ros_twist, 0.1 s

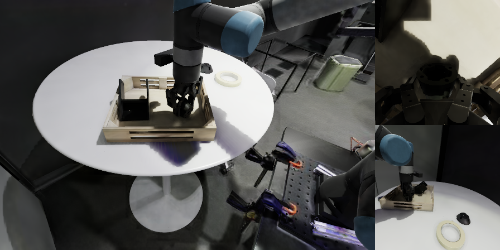R 533 32 37, 0 0 -100, -20 -98 0, 56. Camera 322 431 388, 32 -65 -69, -87 -49 7

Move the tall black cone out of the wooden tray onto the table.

twist: {linear: {x: 0.128, y: -0.094, z: 0.153}, angular: {x: 0.00, y: 0.01, z: 0.37}}
gripper: {position: 0.016}
